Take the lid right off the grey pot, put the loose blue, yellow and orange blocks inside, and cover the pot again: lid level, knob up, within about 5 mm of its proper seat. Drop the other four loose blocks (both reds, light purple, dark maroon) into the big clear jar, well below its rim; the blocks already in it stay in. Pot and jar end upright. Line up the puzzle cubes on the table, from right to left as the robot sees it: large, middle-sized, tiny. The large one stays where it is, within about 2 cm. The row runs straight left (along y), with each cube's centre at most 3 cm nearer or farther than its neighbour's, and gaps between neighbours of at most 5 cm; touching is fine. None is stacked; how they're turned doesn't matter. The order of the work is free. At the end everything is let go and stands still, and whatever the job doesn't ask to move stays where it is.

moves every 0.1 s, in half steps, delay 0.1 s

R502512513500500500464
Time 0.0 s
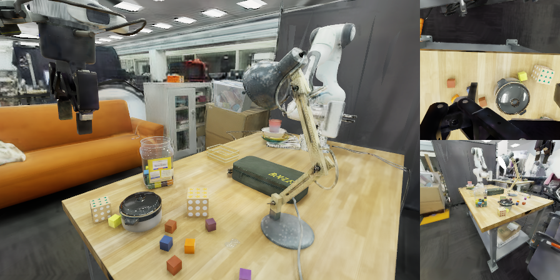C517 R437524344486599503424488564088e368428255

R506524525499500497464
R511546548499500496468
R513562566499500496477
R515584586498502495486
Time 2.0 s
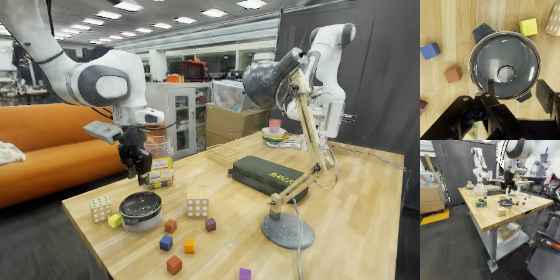C517 R447574389499600500423499564052e398434311

R502496507
R502496505
hold
hold
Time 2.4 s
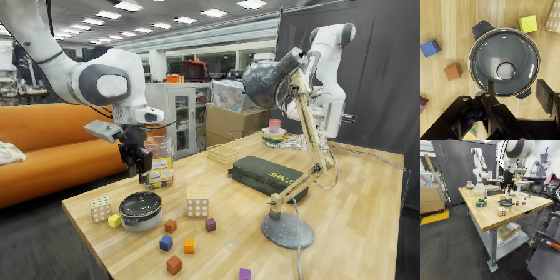C517 R447573390500600500423500564052e398434311

hold
hold
hold
R503524499
R506550496
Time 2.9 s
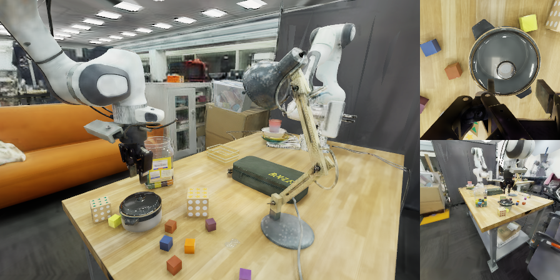C517 R447573390500600500424500565052e398435312

R506572496
R504588495
R504582495
R503570497
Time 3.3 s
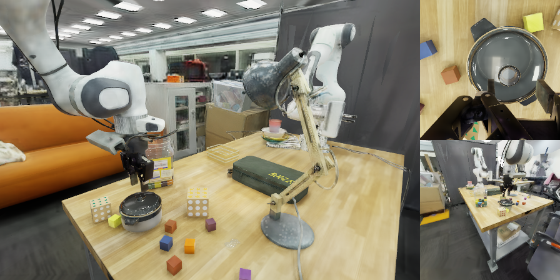C517 R447581390501600500424500564052e400437316

R503544499
R504522501
R503506503
R503500503
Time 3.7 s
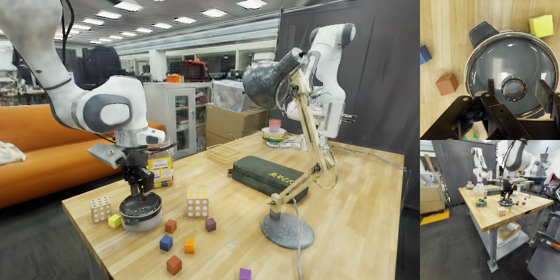C517 R447588389501600500423501564052e403441320

hold
hold
R501502498499500504460
R501502498499500504460
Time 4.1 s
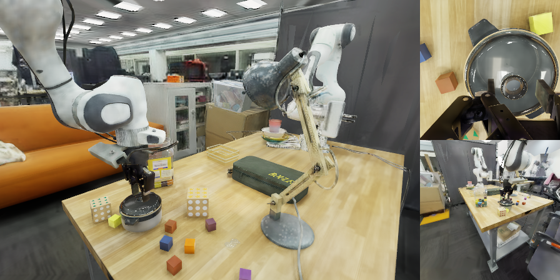C517 R448588390501600500424500565048e403441320

R501502498499500502460
R499502497499498502461
R499502497497498501470
R497502497497498501470
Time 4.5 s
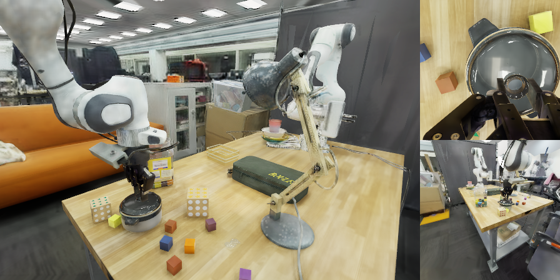C517 R448588390500600501424500565031e403441320

R499502497497500501470
R499502497
R499502497
R499502497
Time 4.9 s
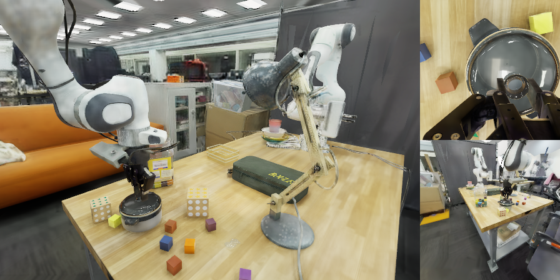C517 R448588390500600500424500565031e403441320

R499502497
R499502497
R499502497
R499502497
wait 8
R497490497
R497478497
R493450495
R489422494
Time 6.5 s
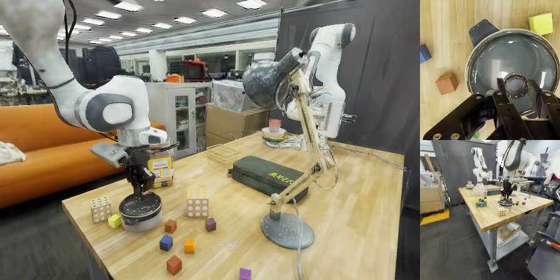C517 R448588389499600499424500565031e402440319

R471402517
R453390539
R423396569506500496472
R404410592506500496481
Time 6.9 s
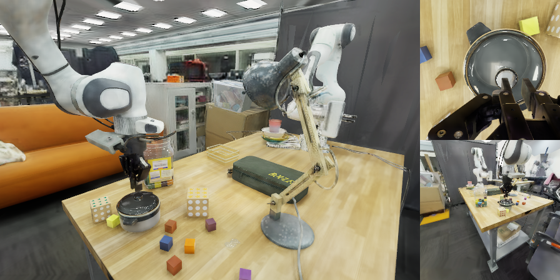C517 R443579392498600498424500565015e399437316

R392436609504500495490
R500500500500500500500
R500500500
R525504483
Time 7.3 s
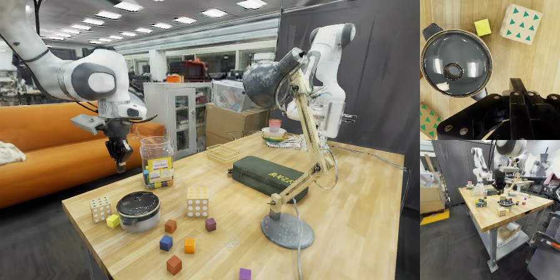C517 R431574400497600498424499565000e395436316

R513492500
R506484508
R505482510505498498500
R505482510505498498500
